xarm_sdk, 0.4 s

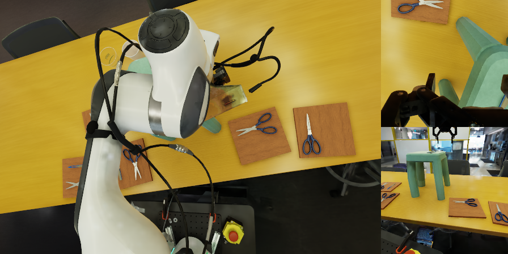R 614 -107 386, 2 -2 -100, -42 91 -2, 80. Camera 452 -196 965, 11 22 -97, 3 -98 -22
arm.set_servo_cartesian([613.9, -106.6, 385.9, -178.6, 0.5, -155.4])
arm.set_gripper_position(817)

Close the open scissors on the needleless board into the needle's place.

arm.set_servo_cartesian([575.1, -225.3, 318.0, -179.8, 5.5, -118.8])
arm.set_gripper_position(850)
